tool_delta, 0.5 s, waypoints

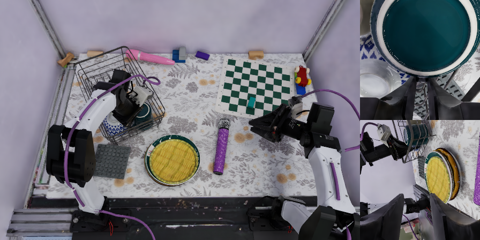R 253 759 424, -73 35 58, 35 93 -12, 36. L -187 889 502, 20 95 23, 72 1 -69, 13. Camera 979, 1 87 50, 100 -1 0

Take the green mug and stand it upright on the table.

R500500500500500500501 L527498418500500500487
